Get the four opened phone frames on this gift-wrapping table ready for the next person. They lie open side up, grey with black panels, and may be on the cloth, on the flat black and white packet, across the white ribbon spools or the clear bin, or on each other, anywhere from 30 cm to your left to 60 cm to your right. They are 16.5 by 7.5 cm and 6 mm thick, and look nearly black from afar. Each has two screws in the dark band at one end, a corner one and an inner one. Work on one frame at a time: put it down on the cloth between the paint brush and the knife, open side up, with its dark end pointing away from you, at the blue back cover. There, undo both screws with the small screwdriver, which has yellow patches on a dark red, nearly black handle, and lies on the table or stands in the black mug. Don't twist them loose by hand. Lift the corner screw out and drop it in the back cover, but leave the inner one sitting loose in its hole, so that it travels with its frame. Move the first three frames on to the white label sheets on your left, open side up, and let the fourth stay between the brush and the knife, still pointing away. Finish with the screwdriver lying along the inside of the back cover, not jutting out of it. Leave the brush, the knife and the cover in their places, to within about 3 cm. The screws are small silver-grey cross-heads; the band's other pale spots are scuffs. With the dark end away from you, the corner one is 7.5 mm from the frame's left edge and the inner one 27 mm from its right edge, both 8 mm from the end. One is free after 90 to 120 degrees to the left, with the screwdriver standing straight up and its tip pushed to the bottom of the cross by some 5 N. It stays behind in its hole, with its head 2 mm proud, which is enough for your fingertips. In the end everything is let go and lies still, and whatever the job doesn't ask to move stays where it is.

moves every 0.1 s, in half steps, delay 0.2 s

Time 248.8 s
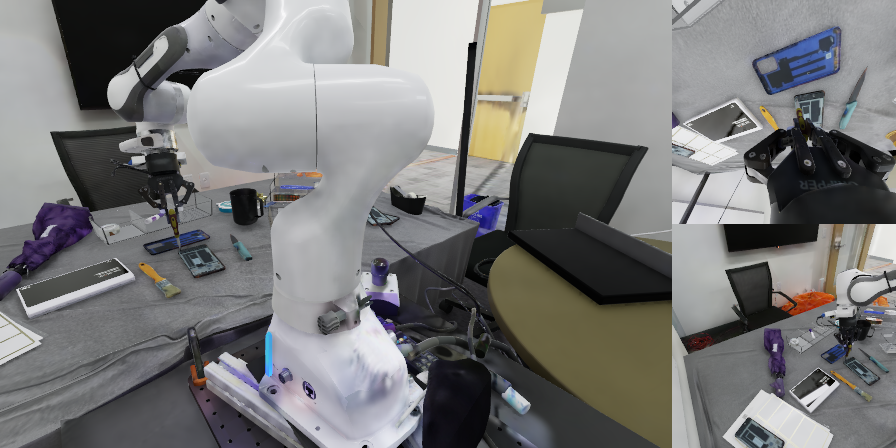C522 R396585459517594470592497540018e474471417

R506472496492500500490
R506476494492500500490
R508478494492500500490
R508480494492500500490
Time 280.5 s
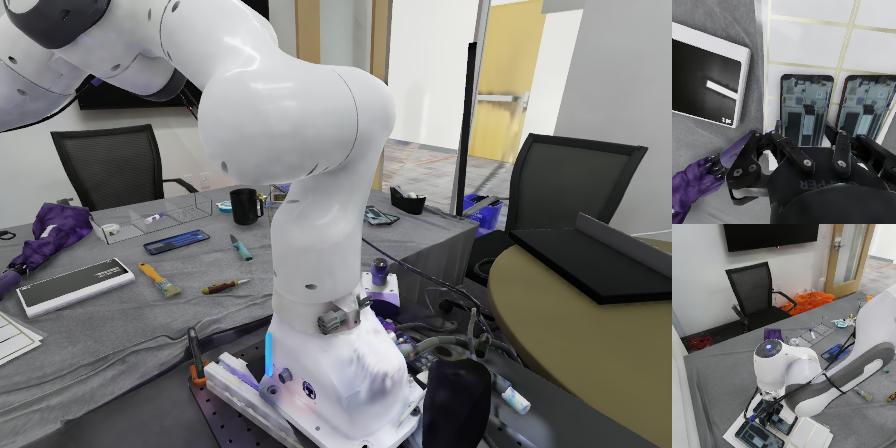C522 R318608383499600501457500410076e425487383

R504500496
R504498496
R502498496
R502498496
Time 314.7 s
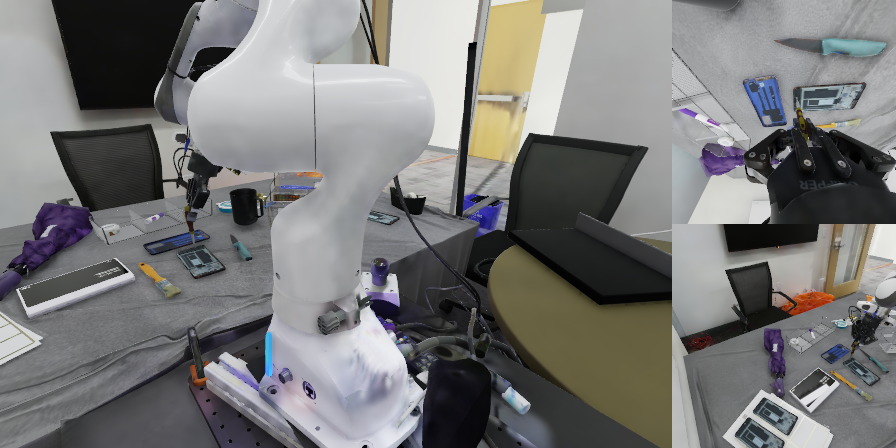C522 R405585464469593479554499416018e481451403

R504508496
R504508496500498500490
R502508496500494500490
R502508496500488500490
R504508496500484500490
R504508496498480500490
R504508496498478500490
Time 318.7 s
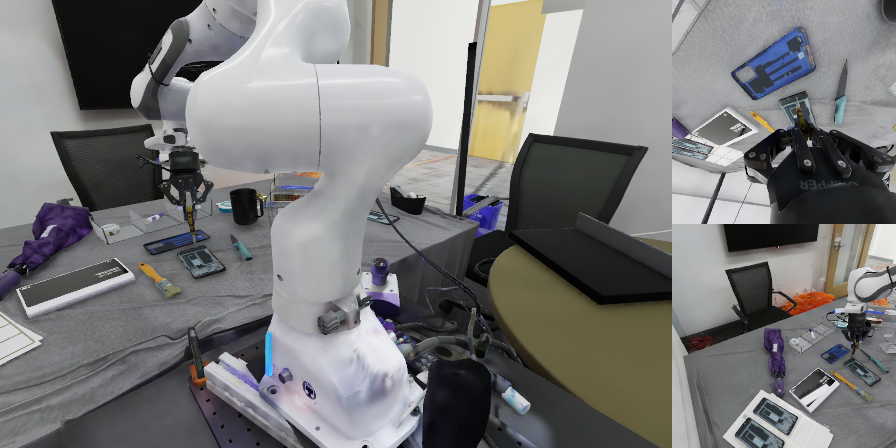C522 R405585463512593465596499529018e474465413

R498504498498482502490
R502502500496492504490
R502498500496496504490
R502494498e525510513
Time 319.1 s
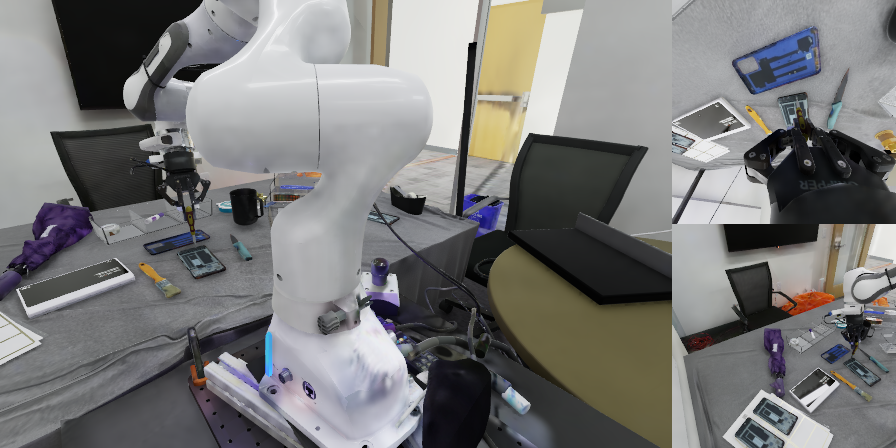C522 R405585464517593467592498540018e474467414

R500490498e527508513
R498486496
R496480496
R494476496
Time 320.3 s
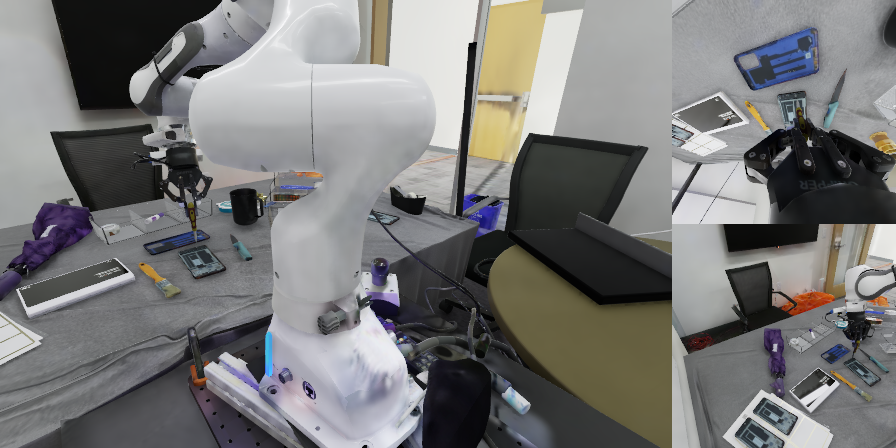C522 R406582464516593466590500543018e480469417

R494488496
R498492498
R500496498
hold
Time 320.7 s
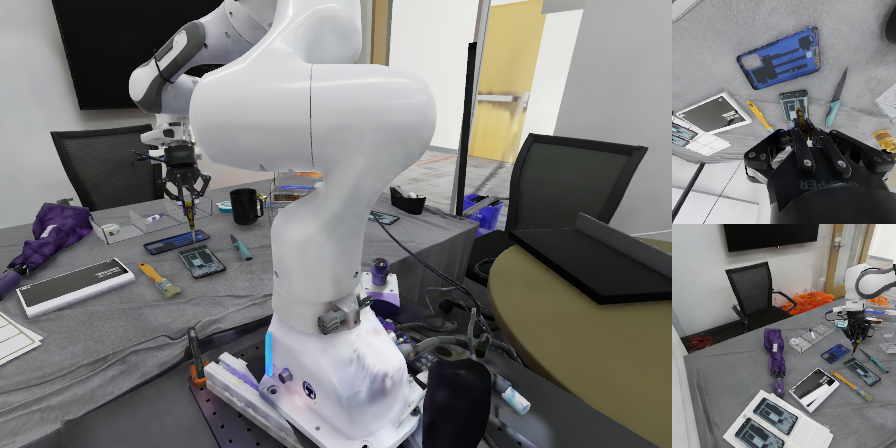C522 R405581464515593466591500541018e480470418

hold
hold
R500500498502510498490
R498500496502520498490
R492498492500546500490
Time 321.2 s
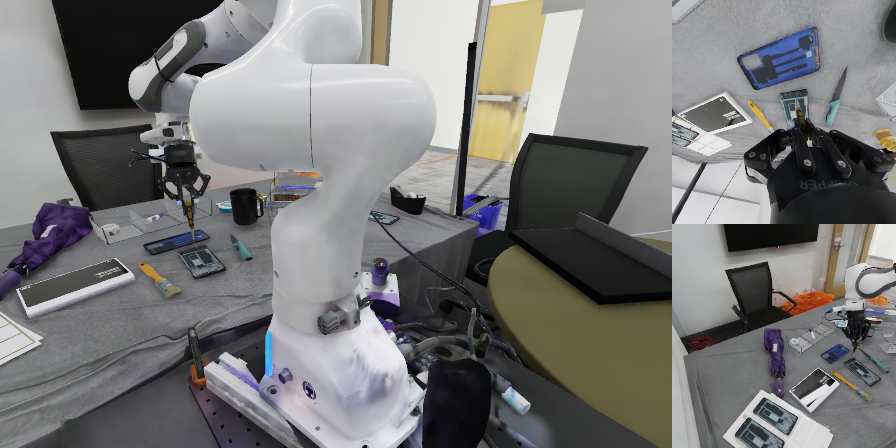C522 R405581463515593465592500540018e481470418

R485496487500570502490
R479494483500598504490
R479492479502616504490
R483488473502624502490
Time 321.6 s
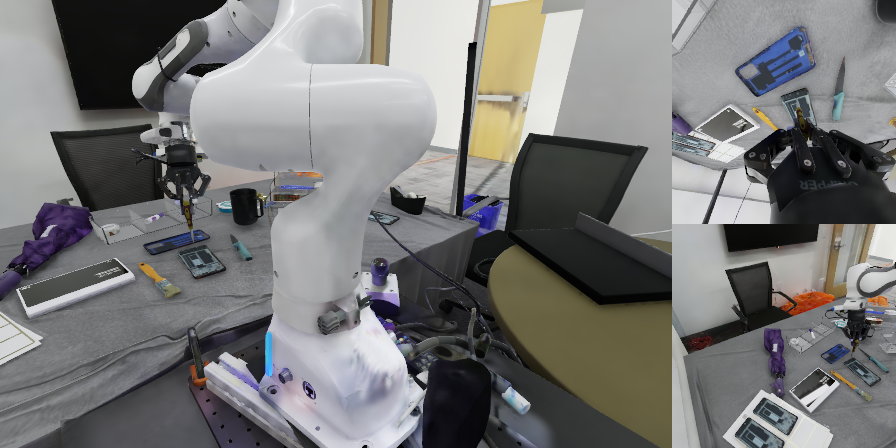C522 R403581463506592462599498511018e483468417

R489484469504626500490
R495482468504618498490
R501482468504610494490
R507484470504594494490
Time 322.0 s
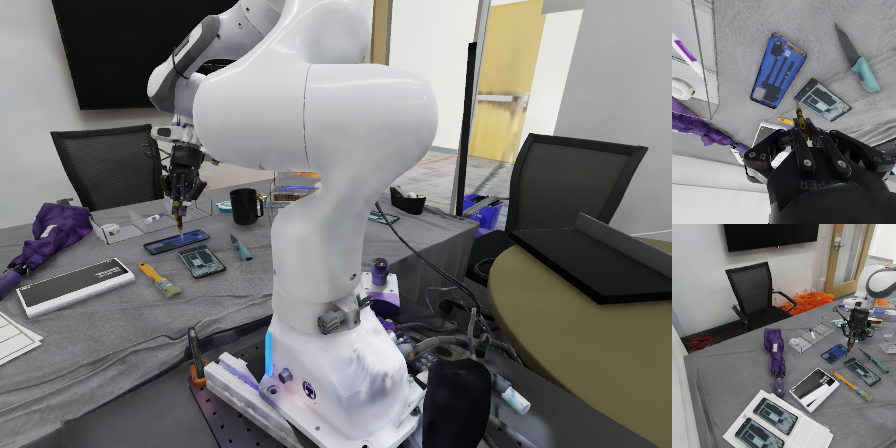C522 R397580462481592465587500451018e488463415

R511488476504578494490
R517498485506556494490
R520506493506538496490
R522506499506524496490
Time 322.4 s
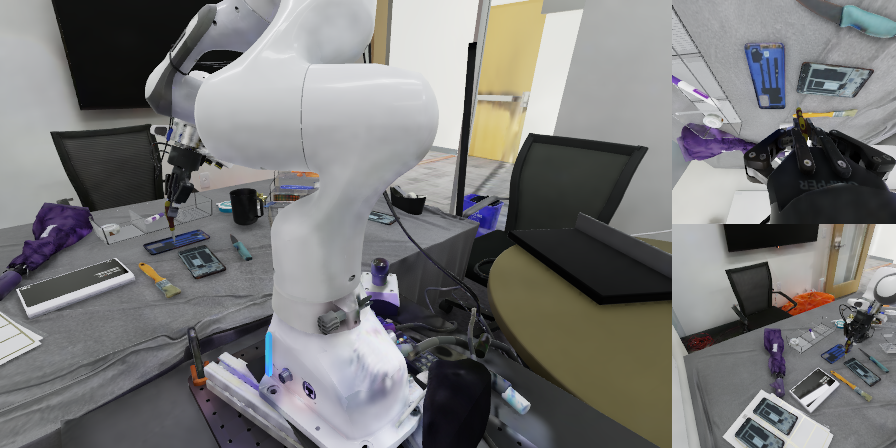C522 R395579458470592474561498421018e490456410

R520502505506514498490
R518498507506510498490
R516494509508508498490
R514492507508508498490
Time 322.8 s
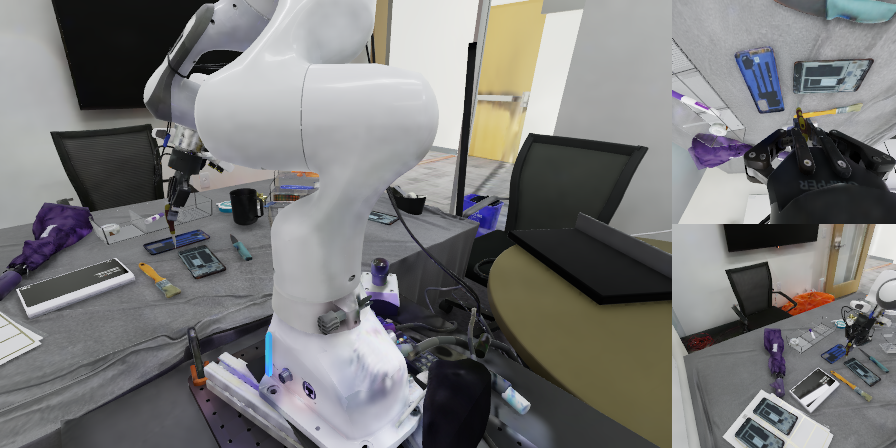C522 R396581457469592476555497417018e490455408

R514492507506506498490
R514492503506504498490
R510494502
R504496500
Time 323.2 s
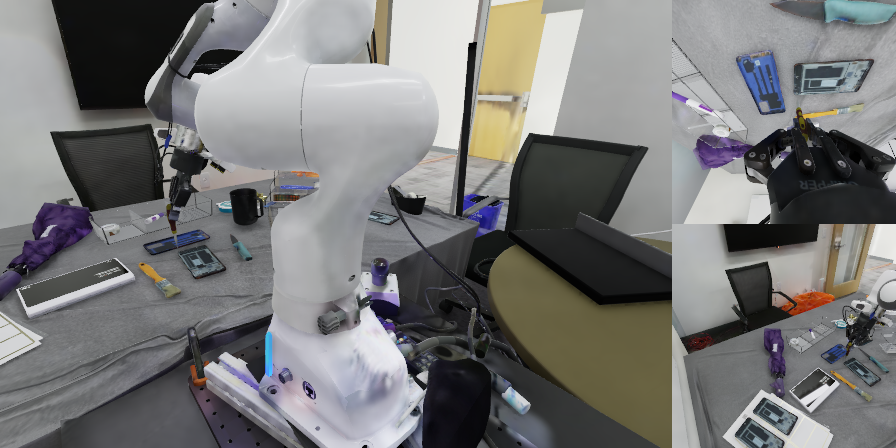C522 R397581457468592478553498415018e490453407

hold
R496502498
R496504500
R496504502
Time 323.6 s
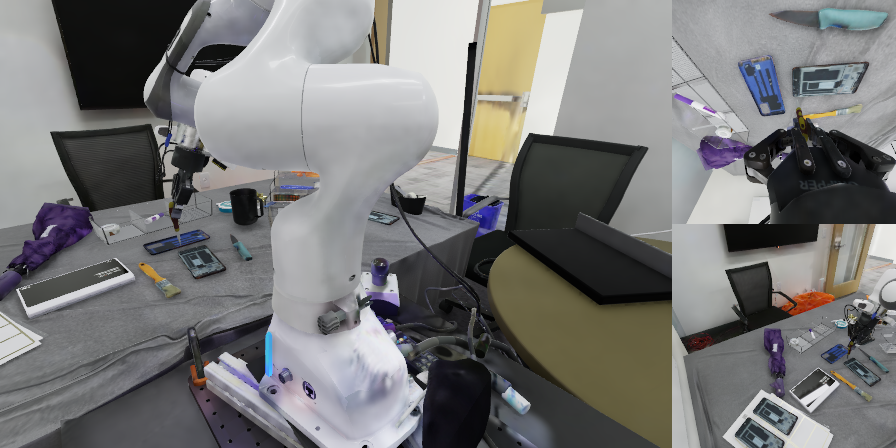C522 R398580457469593480552499415018e489451405

R496504502
R496504502
R496504502
R496504502
R496504502
R496504502
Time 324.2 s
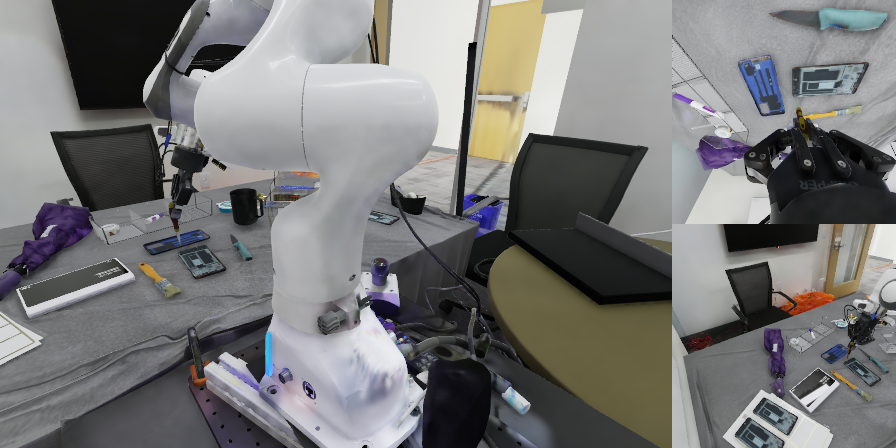C522 R398580457469593480553500415018e489451405

R496502502
R496502502
R496500504
R496498504
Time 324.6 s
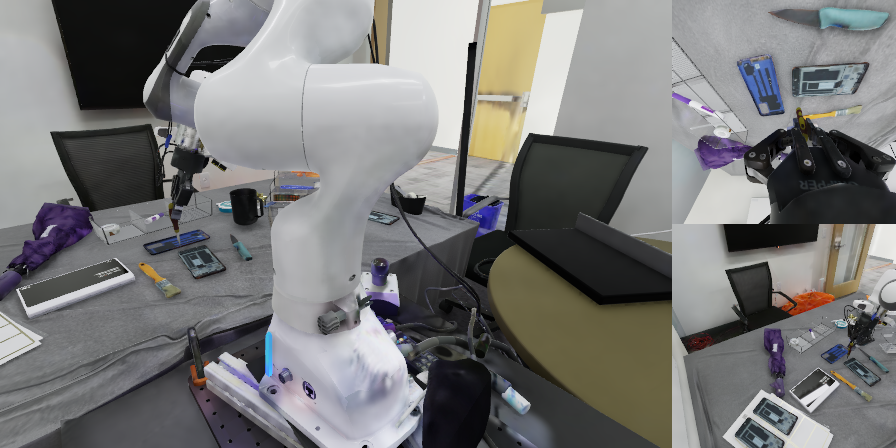C522 R398580457469593480553499415018e489452405

R496498504
R498498502
hold
hold
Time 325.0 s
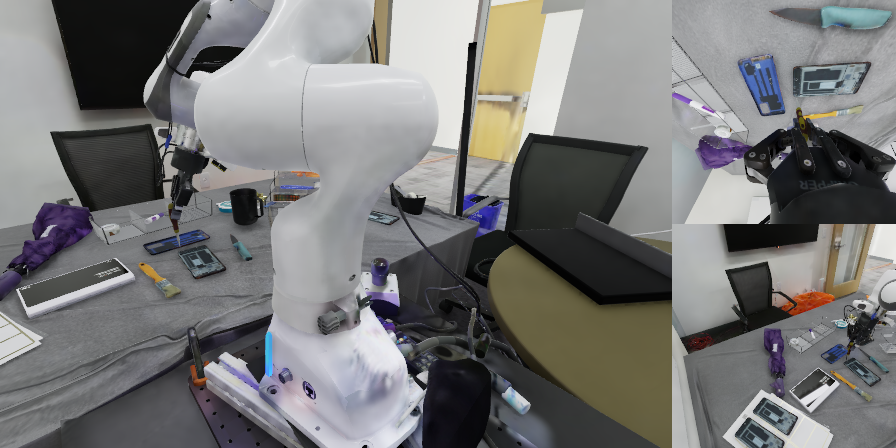C522 R397580458469593480553500415018e489452406

hold
R500506498
R500512496
R500516498
R500516498
R500514500
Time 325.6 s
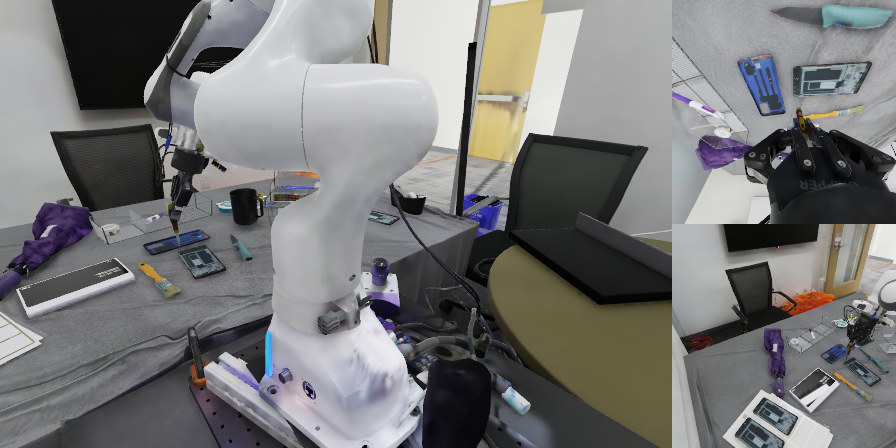C522 R397581457468593479553499415018e489453406

R502510502
R502508504
R504506504
R504506504
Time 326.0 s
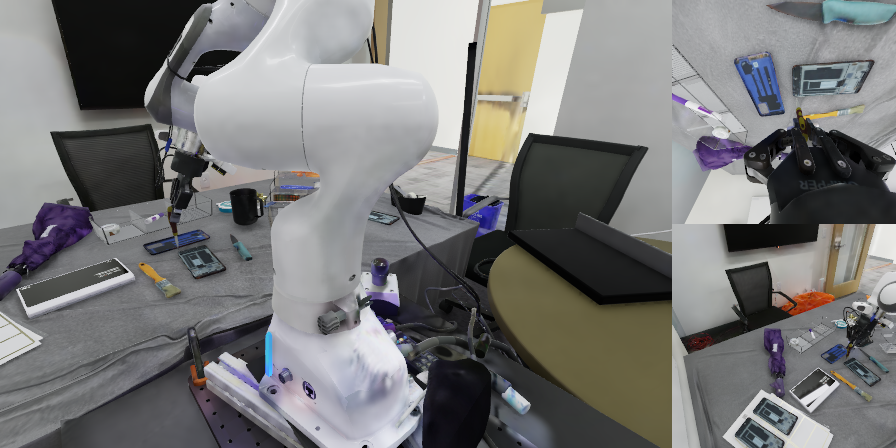C522 R397582457468592479553499415018e489453407

R504506504
R502506502
R502506502
R502504500
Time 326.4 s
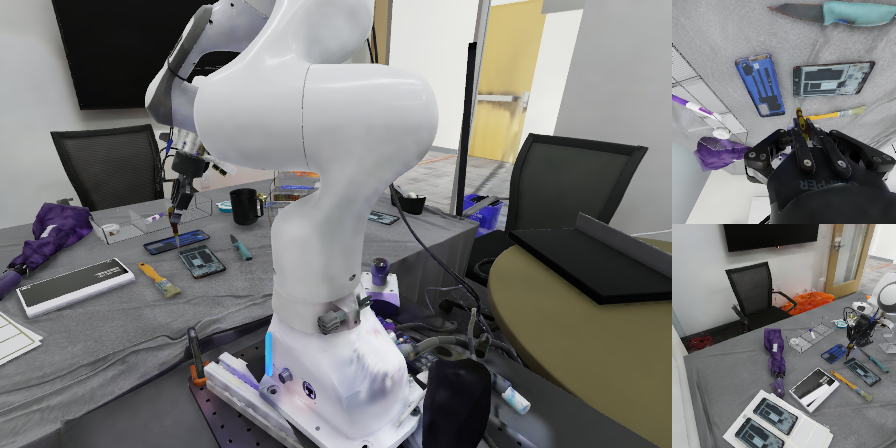C522 R397583457468592479553499415018e489454407

hold
R502502500
R502504500
hold
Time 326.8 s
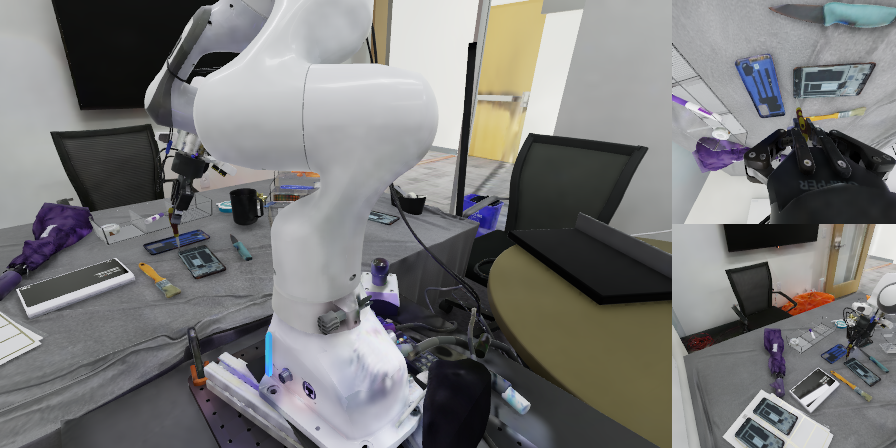C522 R397583457468593480553500415018e489454407

hold
hold
hold
hold
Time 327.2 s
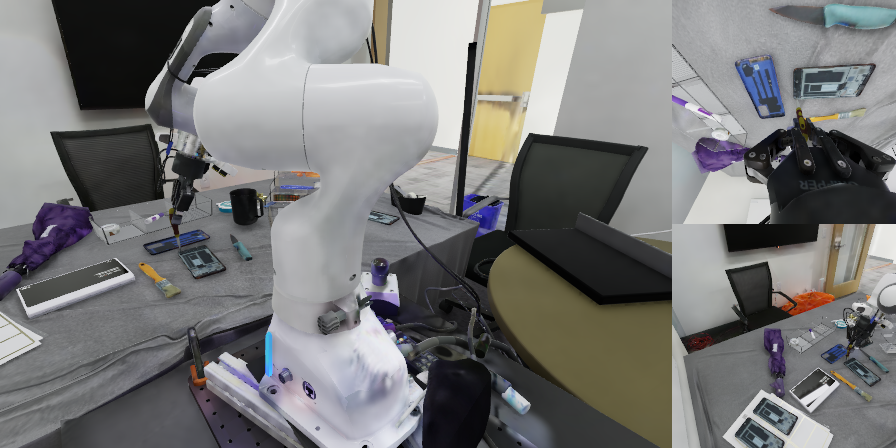C522 R397584457469593480553500415018e489454407

hold
R500500500
R498502500
R498504500
R498506500
R500506500
R500506502
R500506500
R500508500
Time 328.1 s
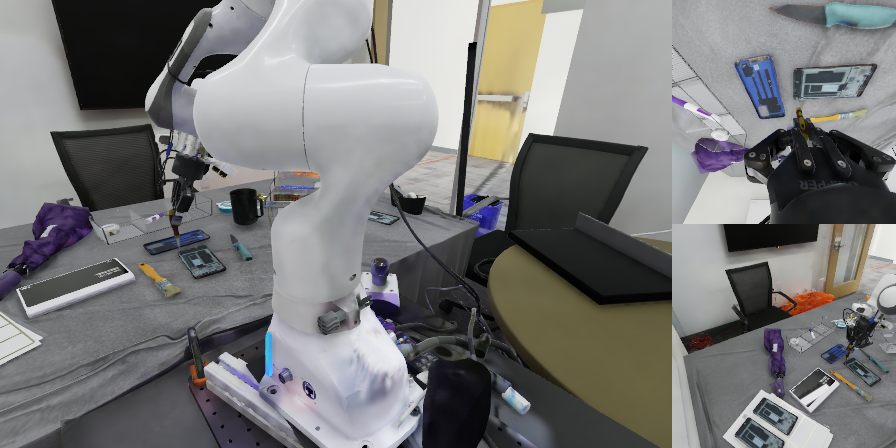C522 R397585457469593480553500415018e489454408

R500508498
R500510498
R500508498500498498490
R500508498498496498490
R500508498498490500490
R502508498498486500490
R502508498498480500490
R502508496496474500490
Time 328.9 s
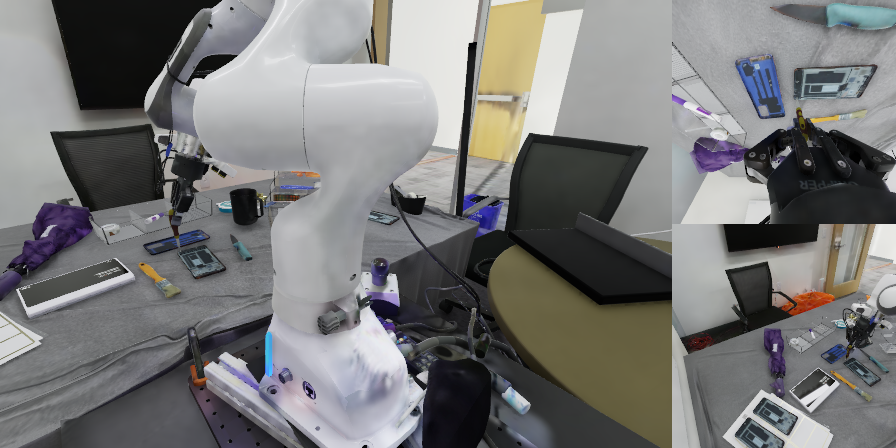C522 R397585457469593480555500417018e488454408

R502508496496478500490
R502508496496484500490
R502508496496490500490
R502508496496492500490
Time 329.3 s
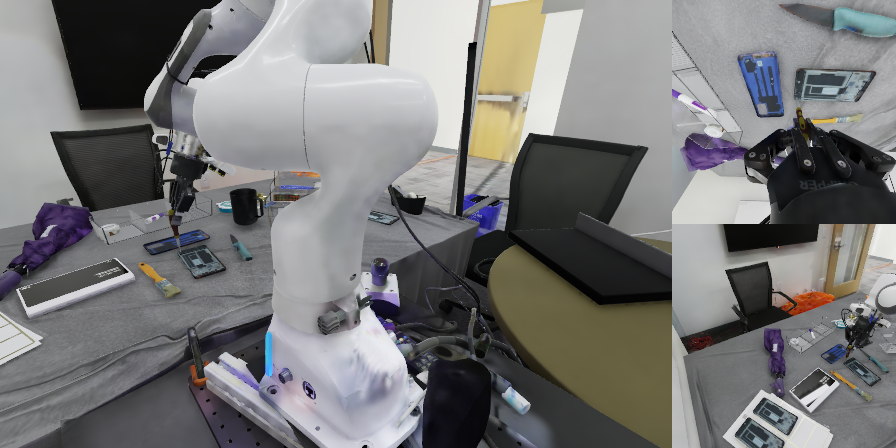C522 R397585457471593478561501421018e488455408

R504508496496492502490
R504508496496494502490
R502508496496494502490
R502508496496496500490
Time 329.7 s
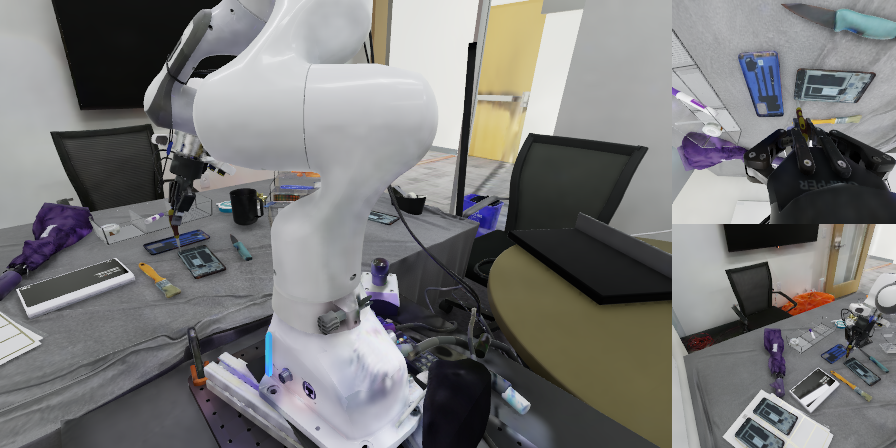C522 R397585457472593478563501422018e488455408

R502508496496496500490
R502508496496490500490
R502508496496484500490
R502508496496474500490
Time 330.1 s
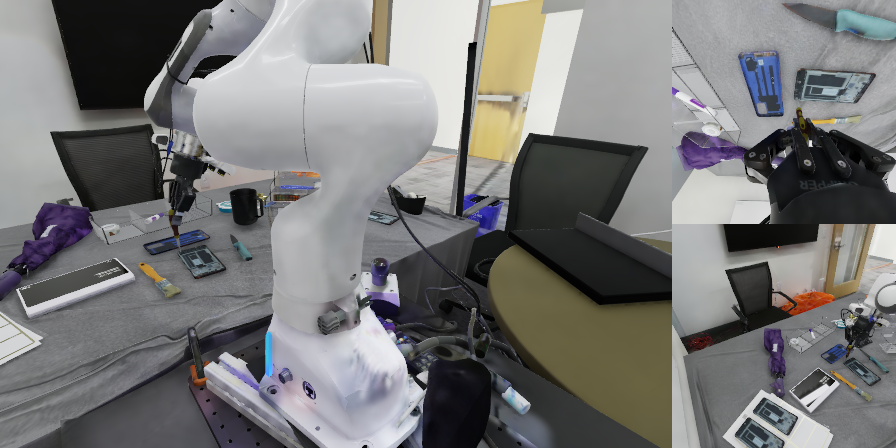C522 R397585457472593478563500423018e488456409

R500508498496466502490
R500508498496458502490
R500508498496450502490
R498508498496446500490
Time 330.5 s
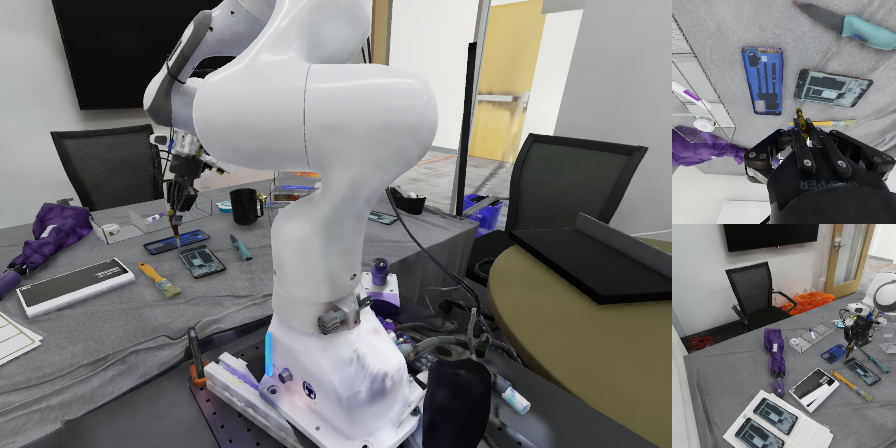C522 R397585457476593474573500432018e488457410

R498508496494444500490
R498508496494442500490
R498508496494442502490
R498508496494442502490
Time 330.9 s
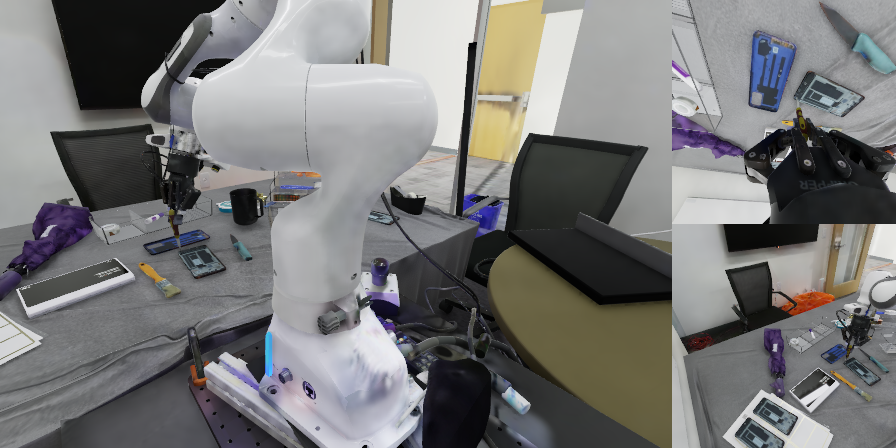C522 R397585457484594469589499454018e486461413

R498508496494442502490
R498508494494442502490
R498508494494442502490
R498508494494442502490
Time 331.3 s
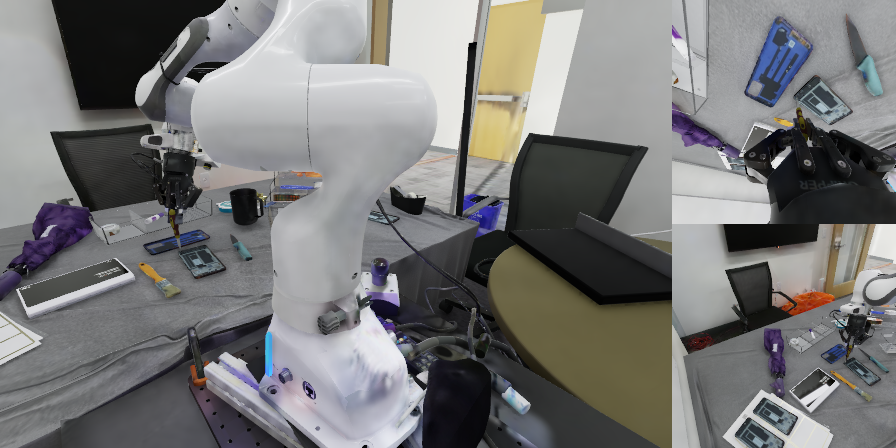C522 R397585458494594465598499480018e483465415

R498508494494444502490
R498508494494444502490
R498508494494442502490
R498508492494446502490
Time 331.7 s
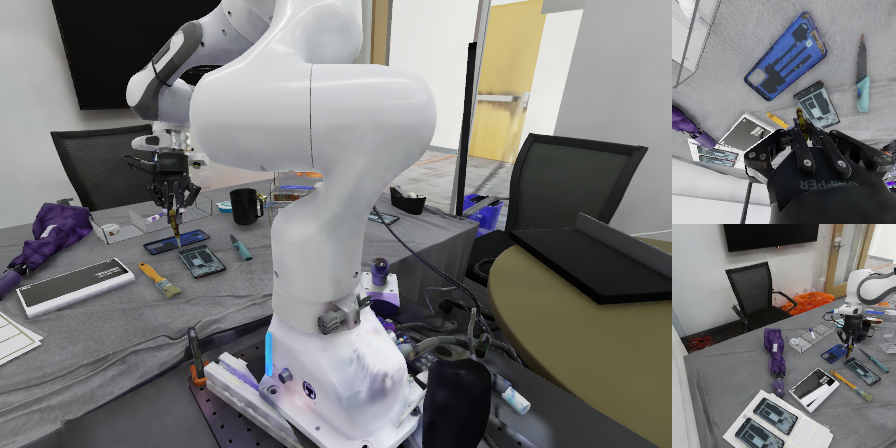C522 R397585458504594465600498508018e480468416

R498508492494452502490
R500508494494462502490
R500508494494468502490
R502504494494478502490
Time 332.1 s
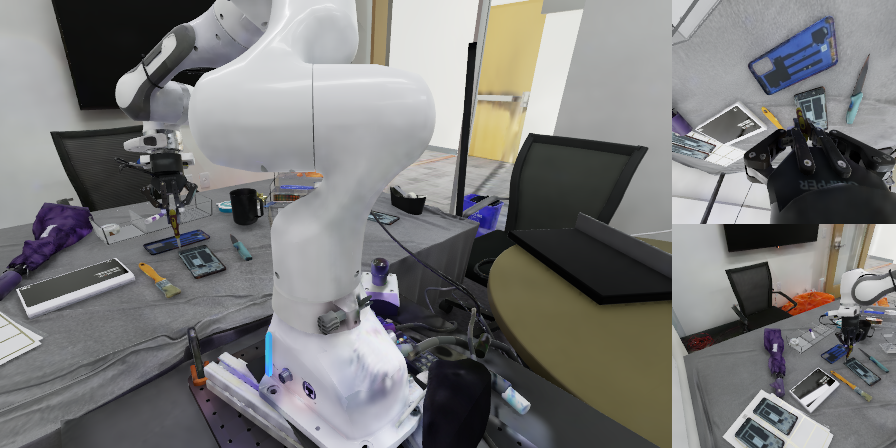C522 R397585458513594467595498532018e477470417

R504502496494486502490
R504498496494492502490
R504494494494496500490
R504490494494496500490
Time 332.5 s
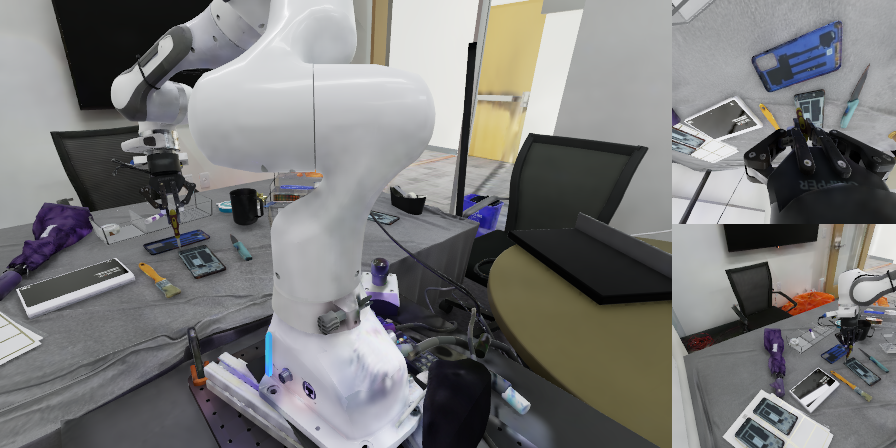C522 R397585458515594468592498539018e476470417

R504486494494496500490e514508509
R504482494494496500490e516508509
R502476494494498502490
R502474494494500502490
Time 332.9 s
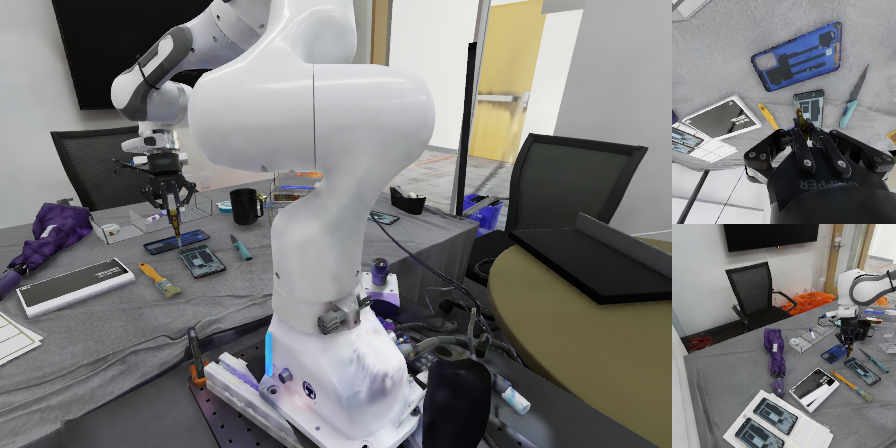C522 R398584458517593468591498540018e476471417

R502474494
R502476494
R502478494
R504480492
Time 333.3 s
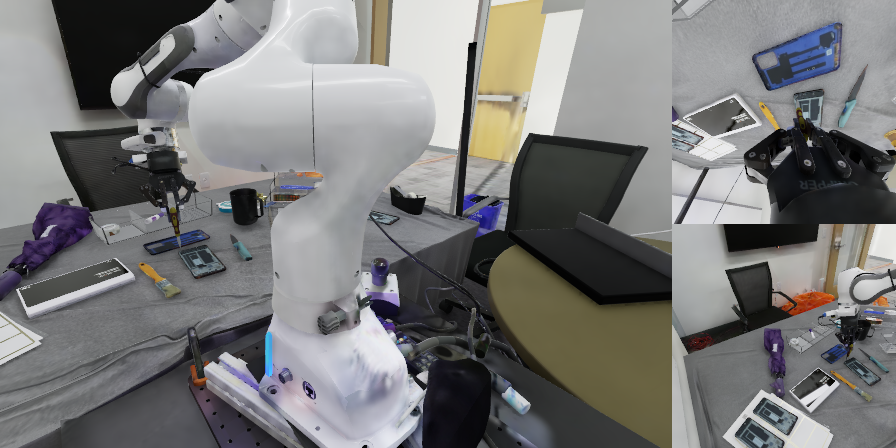C522 R398583458516593468591498541018e477471418

R504482492e518502505
R504484492e518502505
R504484492
R504486492
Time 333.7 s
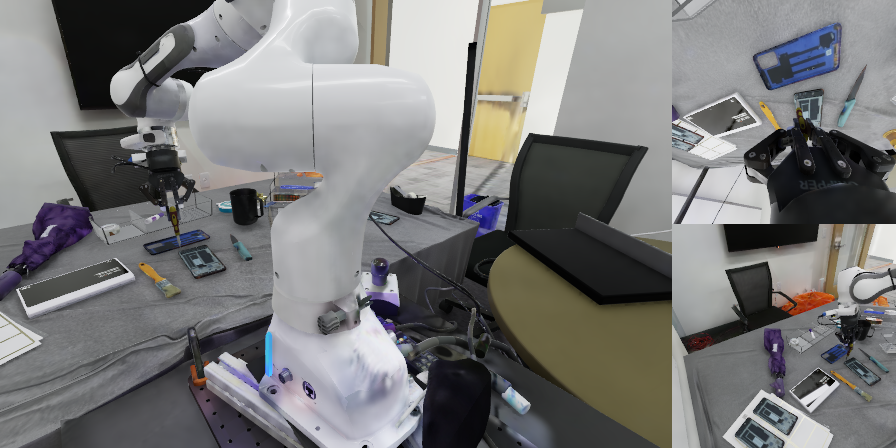C522 R398582458516593468591498541018e478471418

R502488494
R500492496
R500496498
hold
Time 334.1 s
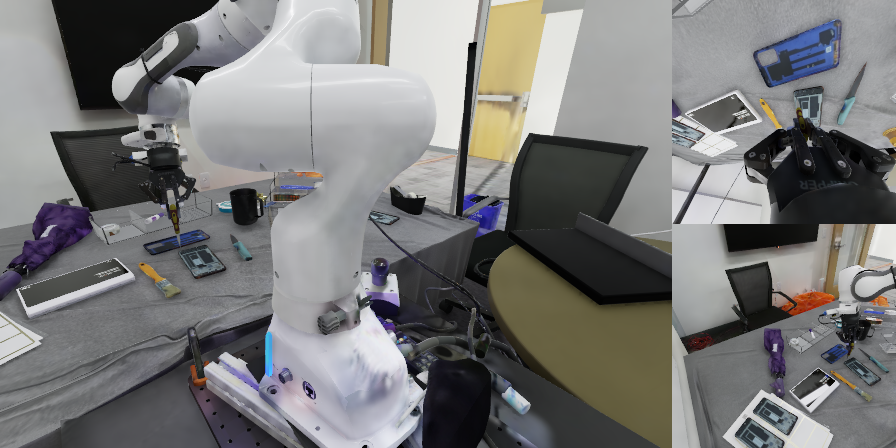C522 R398581457516593466591499541018e479471418

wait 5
R500486500
R500472498
R515466485510508504490
R531462471520518507490
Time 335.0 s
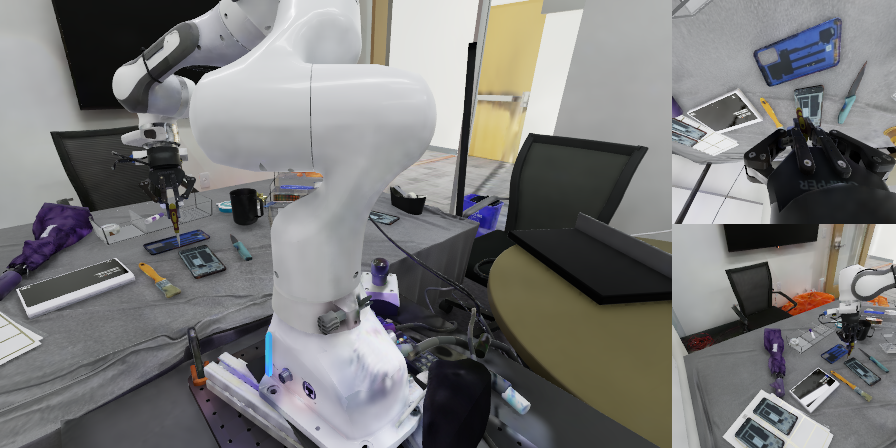C522 R398580457516593466591499540018e480470418

R560472451536530510490
R573484443538530508490
R600494420548538506490
R595502426542532502490
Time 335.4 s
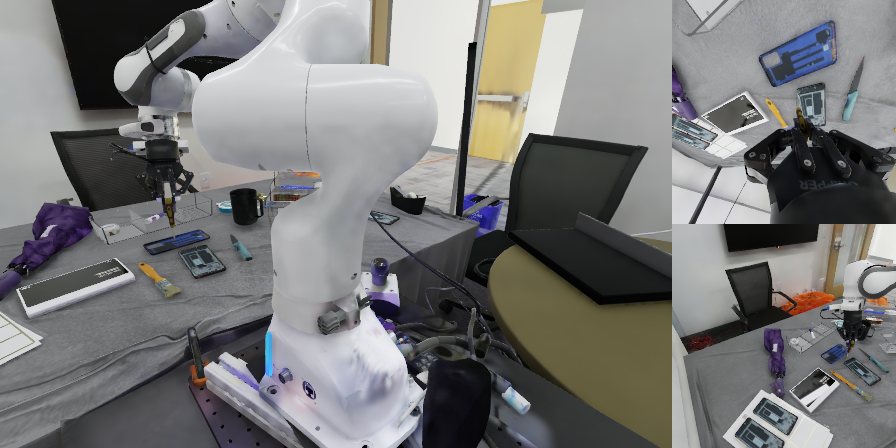C522 R398576455506596473596503529018e486463414

R608510409556544499490
R595510426550536496490
R606512413562546495490
R595504432552538494490
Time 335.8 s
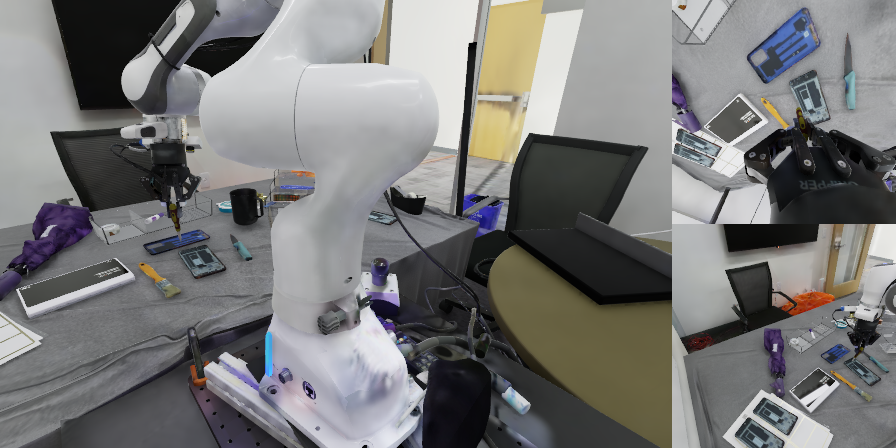C522 R406577444498600491599503510018e492448400

R591504440556540491490
R584500454557540489490
R572502453557542489490
R560498451556542495490
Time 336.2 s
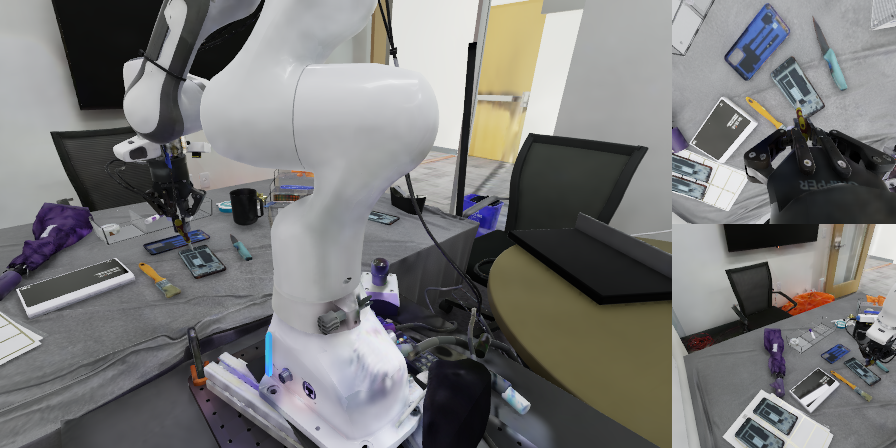C522 R416581433503599514600498491018e487437384

R561506439569554487490
R567516431581566480490
R569526433585572470490
R550522448571558475490e429542559
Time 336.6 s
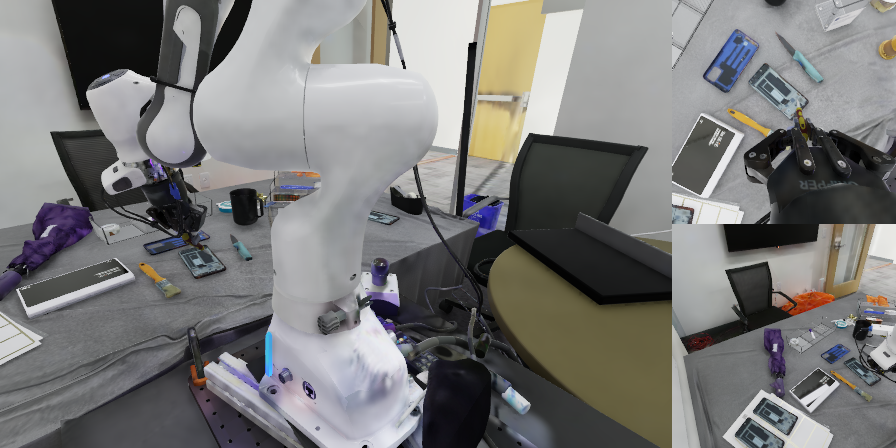C522 R424584425517591537595495468018e480435376

R545536446571562471490e397586609
R536548456561558469490
R534562466552558464490
R533582475536552468490
